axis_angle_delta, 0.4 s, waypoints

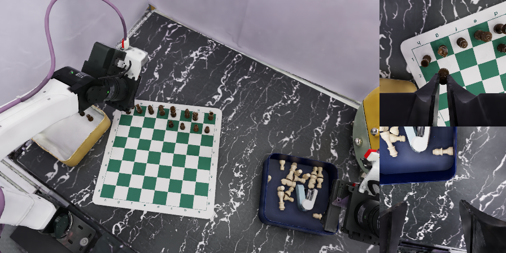R 355 -253 157, 31 10 -95, 31 -95 0, 69. L 361 337 102, 54 6 -84, 10 -99 0, 10. Camera 143 -8 768, 33 22 -92, 54 -84 -1

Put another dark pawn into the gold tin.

right position: 0.0 0.0 0.0; rotation: -0.28 0.96 0.02 0.1; gripper: 7.0
left position: -7.7 15.7 1.3; rotation: 0.18 -0.53 -0.83 6.1; gripper: 0.0
